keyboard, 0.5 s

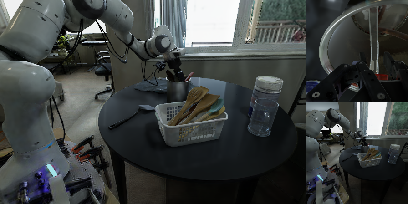R 167 376 957, 38 92 -7, -11 12 99, 34. Camera 499, -2 46 89, 100 3 0

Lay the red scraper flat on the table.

> d1 w1 x34
